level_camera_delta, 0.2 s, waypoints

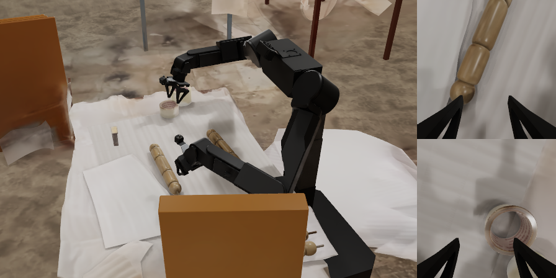R -162 1132 1993, -25 95 -20, -65 -1 76, 67. L -89 1141 1463, -36 85 38, 73 1 68, 57. Camera 1239, 0 56 83, 100 0 0

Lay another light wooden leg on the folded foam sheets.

R500499499500500499501 L479513513499507497501
